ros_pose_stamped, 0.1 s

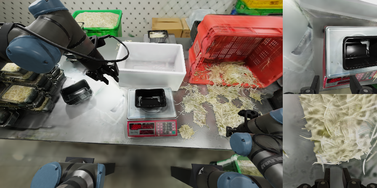R 230 -508 50, 0 0 -100, -28 -96 0, 22. L 395 151 327, 3 -30 -95, 6 -95 31, 50. Camera 78 -9 742, 52 4 -86, 5 -100 -2
right_pose: {position: {x: 0.2303, y: -0.5079, z: 0.0496}, orientation: {x: 0.990, y: -0.143, z: 0.002, w: 0.001}}
right_gripper: {position: 0.0221}
left_pose: {position: {x: 0.3952, y: 0.1512, z: 0.3270}, orientation: {x: 0.987, y: 0.034, z: 0.008, w: 0.154}}
left_gripper: {position: 0.0500}

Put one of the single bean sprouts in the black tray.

right_pose: {position: {x: 0.2166, y: -0.5566, z: 0.0385}, orientation: {x: 0.990, y: -0.143, z: 0.001, w: 0.002}}
right_gripper: {position: 0.0226}
left_pose: {position: {x: 0.3953, y: 0.1513, z: 0.3267}, orientation: {x: 0.987, y: 0.034, z: 0.008, w: 0.155}}
left_gripper: {position: 0.0498}
